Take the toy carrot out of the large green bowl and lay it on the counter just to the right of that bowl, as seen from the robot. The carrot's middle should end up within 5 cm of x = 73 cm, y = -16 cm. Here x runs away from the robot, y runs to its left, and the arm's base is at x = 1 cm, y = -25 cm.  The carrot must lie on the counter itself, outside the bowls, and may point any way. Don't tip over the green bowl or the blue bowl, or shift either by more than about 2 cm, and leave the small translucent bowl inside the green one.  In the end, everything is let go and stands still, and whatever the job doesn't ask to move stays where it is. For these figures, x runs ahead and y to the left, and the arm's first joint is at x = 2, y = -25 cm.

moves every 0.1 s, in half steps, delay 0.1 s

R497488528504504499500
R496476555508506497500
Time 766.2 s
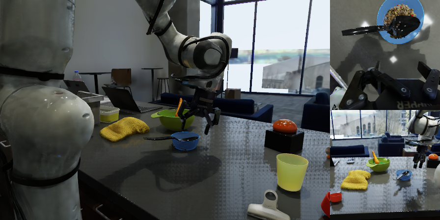C512 R526567445474596502596526511088e467447369

R494468583513510496492
R491464600516512498492
R492464608516512498493
R496476581511510500500
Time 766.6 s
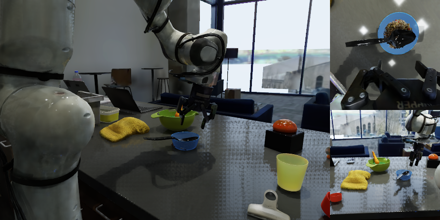C512 R525563454476597507597523510079e466448370

R499480583511512500495
R499484589514512500495
R498482602516514498495
R498486582511510500500
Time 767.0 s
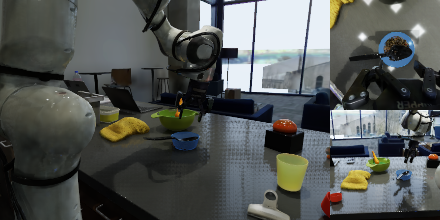C512 R524560466478597514598521507074e466448372

R498486585511510500495
R498486591513512501495
R499484603516514501500
R499488583513512501500
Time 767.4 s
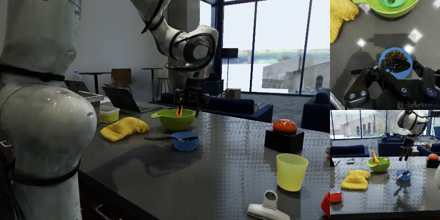C512 R523557477480596520598519504069e467450375

R498490588511512500495
R498490593514512500495
R497488606516512498500
R498490585513510501500
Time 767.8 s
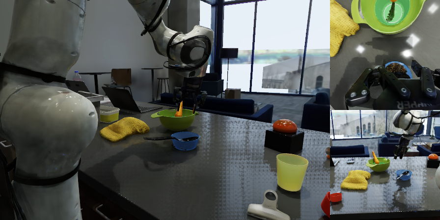C512 R522556488483595527598517501064e468452379

R498492588513510501500
R499494592513512501500
R499492606514514500500
R498494585513512501500
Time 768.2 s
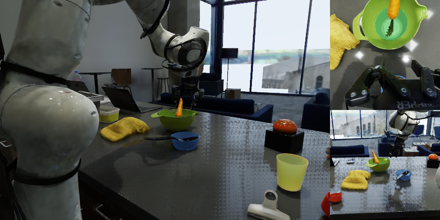C512 R521555500485593533599516498064e469455383

R496498589513512501500
R498498596514512500500
R498496602516512501500
R498498588513510501500
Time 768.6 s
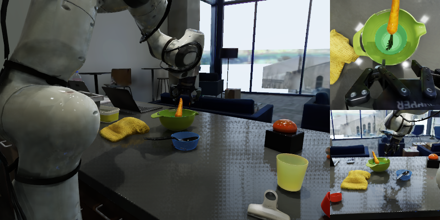C512 R521555511489592538599515495064e470458388

R498500579513510501500
R501500571510510501500
R502500566510508501500
R500498559510508501500
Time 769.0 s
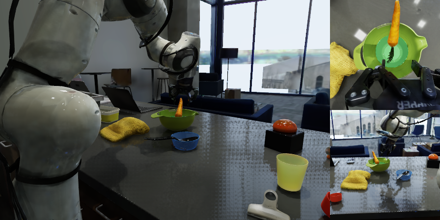C512 R520555521491590543599514492064e471462393

R502500552509508503500
R502500544507506501500
R502498541507506501500
R502496538507506501500
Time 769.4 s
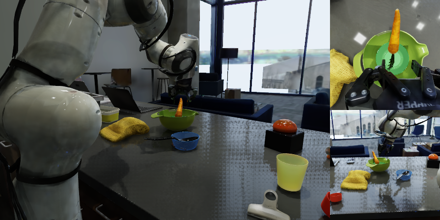C512 R519556526492589545599514491064e471465396

R500496537506506503500
R499498535506506503500
R502498530506504503500
R502498524504504501500
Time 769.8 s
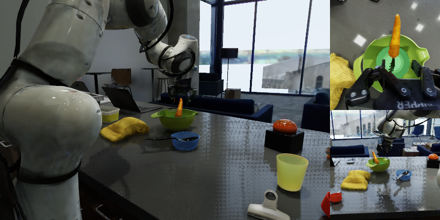C512 R519556529493588547599514490064e472466397

R502496518
R502496516
R500496514
R502496513
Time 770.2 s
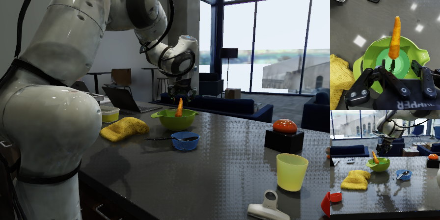C512 R519556530493588547599514489064e472467398

R500498511
R500498508
R500500506
hold
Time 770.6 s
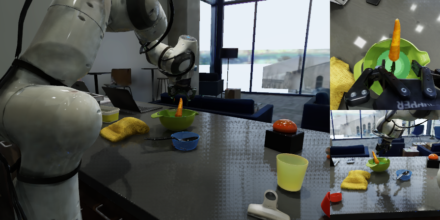C512 R519555532493587548598514488064e472468399

hold
hold
hold
R500524514503500500500
R499548533508500500500
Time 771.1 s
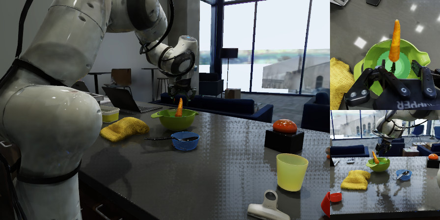C512 R519555532493587549598515488064e472468399

R499552535508500500500
R497566545510498499500
R498570554511498497500
R498558548511496497500
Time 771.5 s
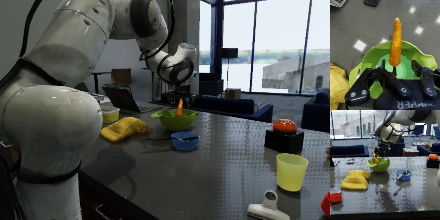C512 R519563537494585552598515486064e473473403

R499544541513496498500
R499528533516496498500
R500510523513496498500
R502502513507496499500
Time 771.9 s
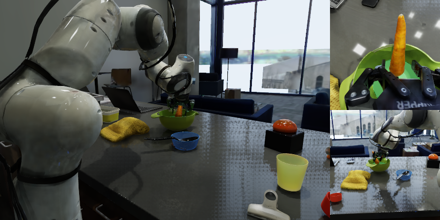C512 R519571542495582557598515486064e475479407

R501496507504496499500
R501494504
R500494503
R499496501
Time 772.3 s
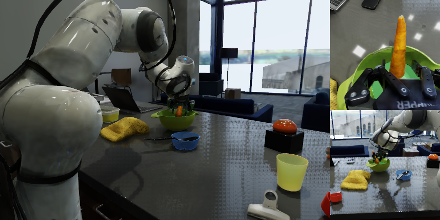C512 R519572543496581558598515486064e475480407

R499498501503496500460
R499500501503496500460
R499500501503496500460
R500500500500496500460
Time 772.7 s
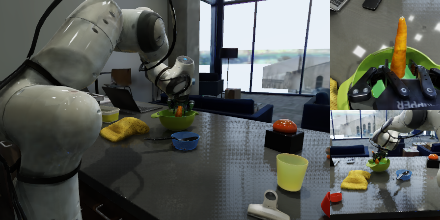C512 R519571544495581559598515487047e475480407

R500500500500498500460
R500500500500498500467
R500486500497498500469
R500474497492496500469
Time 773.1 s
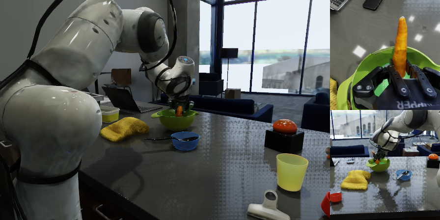C512 R519571544495581559598515488031e475480407

R501442493477492500469
R503412486462488499490
R510388476450490496490
R515376467446490495490
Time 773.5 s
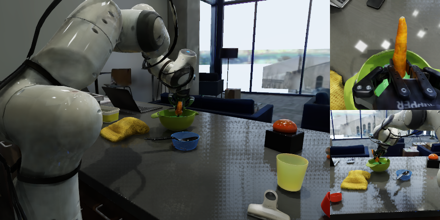C512 R519564544491586551599515493031e475480407

R515412473459496493490
R517454483474502492490
R517500494484506493490
R513522496487506493490
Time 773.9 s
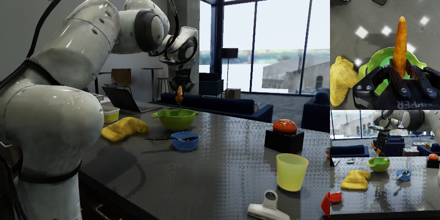C512 R519548540489593536599514496031e474481408

R513522496490506493490
R511510494491506494490
R507500493493504496490
R503494494
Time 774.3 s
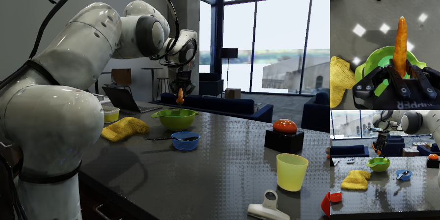C512 R520552540491594533599512494031e474484410

R503494494
R503498497
hold
hold
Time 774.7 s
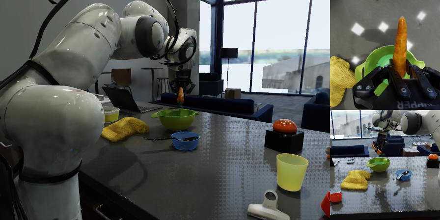C512 R521551540492595531599511493031e474485411

hold
hold
hold
hold
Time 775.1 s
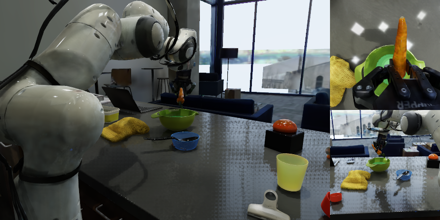C512 R521551540492595531599511493031e474485410

hold
R513496473494498500490
R528492446487496499490
R529490442486496500490
R535484428483494500490
R536482418480492500490
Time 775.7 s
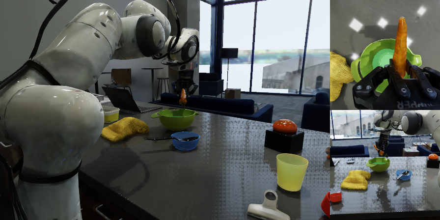C512 R524552534492596526599510493031e475484410

R538484413479490499490
R540488411479488499490
R539494409479488499490
R538498411477488500490e500482489
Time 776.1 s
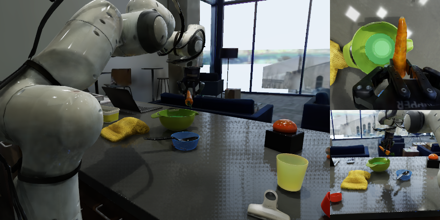C512 R531551522492599515599509494031e477482408

R536508412477490500490e500486492
R535516413477490500490
R526520422479490502490
R525538426479488502490
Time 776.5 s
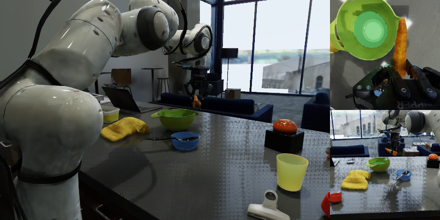C512 R538553509493600502600507496031e479482407

R525554429477488500490
R525564435477488500490
R519578446477488500490
R515586456477488500490
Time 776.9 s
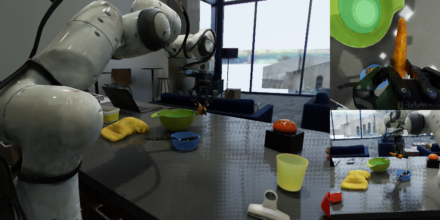C512 R542560499493599490600507499031e480484407

R511586466479488502490
R507582482486490500490
R506572494492492500490
R504558501497494500490
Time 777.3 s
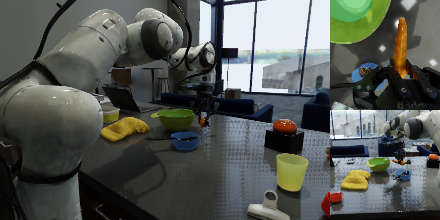C512 R543573494493598479600508501031e481489409

R504546507501494499490
R504536510503494497490
R504530510503494497490
R501522507504494499490
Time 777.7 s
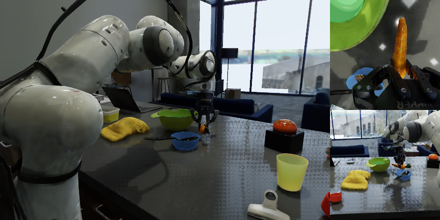C512 R543580493493597478600508501031e482493411

R503520506503494500490
R501520504503494500490
R500522506
R501522507504494499490
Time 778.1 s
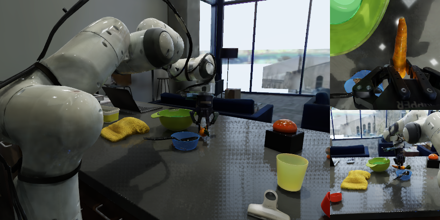C512 R543583494493597477600508501031e482494411

R500522508504494499490
R500516506
R499512504
R500506503
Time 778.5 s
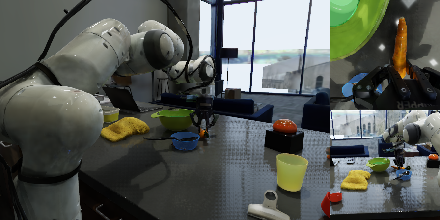C512 R543585494493597478600507502031e482495412

R500504503
R500504503
R500504503
hold
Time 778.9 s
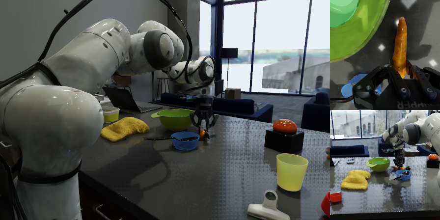C512 R543586495494597478600507502031e482495412

hold
R497498497
R496498496
R496498496
